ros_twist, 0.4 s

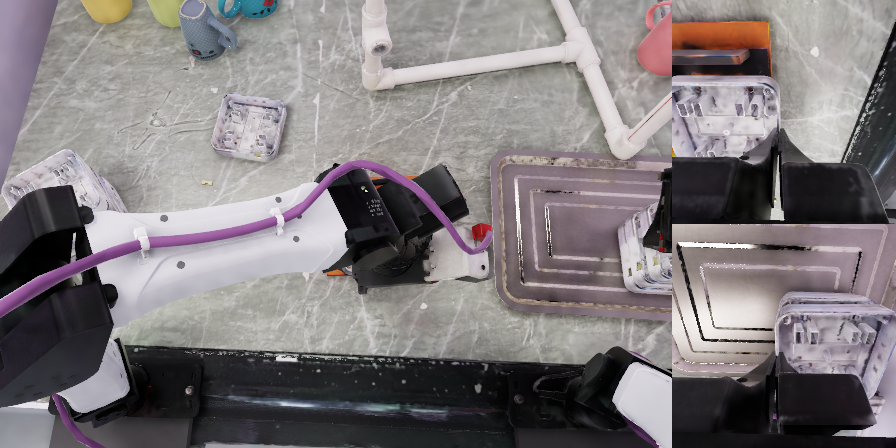R 207 -392 90, 38 -1 -93, -2 -100 0, 2. L 159 -35 64, 3 -31 -95, -100 -3 -2, 2. Camera -2 7 706, 34 3 -94, 3 -100 -2

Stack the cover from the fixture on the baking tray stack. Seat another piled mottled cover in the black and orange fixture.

right_twist: {linear: {x: 0.001, y: -0.001, z: -0.009}, angular: {x: 0.00, y: -0.01, z: -0.01}}
right_gripper: {position: 0.000}
left_twist: {linear: {x: -0.001, y: -0.017, z: 0.002}, angular: {x: -0.01, y: 0.02, z: -0.03}}
left_gripper: {position: 0.000}
